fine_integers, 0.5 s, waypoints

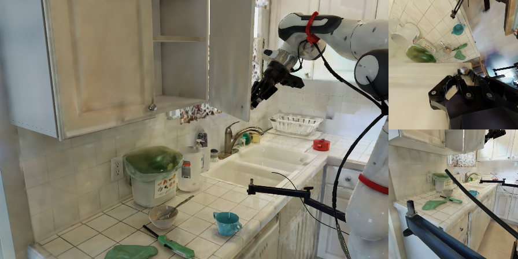R 469 -199 531, 35 51 -79, -83 56 -1, 33. Camera -83 863 736, 60 -76 -25, -79 -62 0
46932,-19914,53089,-11872,22218,3933,3312

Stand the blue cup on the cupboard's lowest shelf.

46965,-20096,52856,-11809,22309,4103,6650
